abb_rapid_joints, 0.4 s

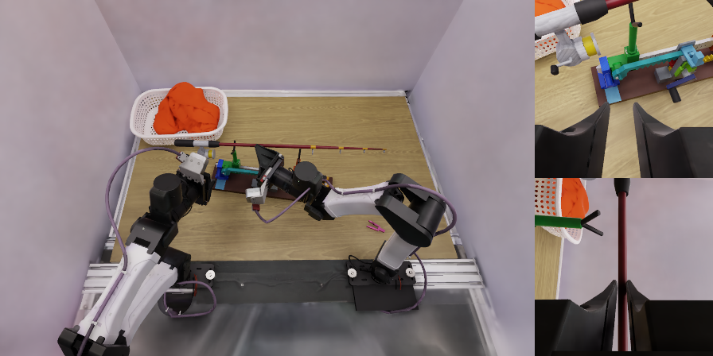R joints 54 96 42 55 -1 -97, 311 67 226, 57 82 1, -10 6 99, 10. L joints -21 28 28 -19 3 2, 234 210 194, 86 -39 -32, -41 -91 -1, 26. Camera -183 49 938, 49 -1 -87, -1 -100 1
T_ROB_R: MoveAbsJ [53.6,96.1,41.5,55.4,-1.5,-97.0], vmax, fine, tool0;
T_ROB_R: g_MoveTo 9.7;
T_ROB_L: MoveAbsJ [-20.8,28.5,28.5,-18.8,3.3,1.7], vmax, fine, tool0;
T_ROB_L: g_MoveTo 26.4;

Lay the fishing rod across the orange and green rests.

T_ROB_R: MoveAbsJ [54.3,98.7,38.8,64.2,3.3,-96.9], vmax, fine, tool0;
T_ROB_R: g_MoveTo 0.0;
T_ROB_L: g_MoveTo 27.2;
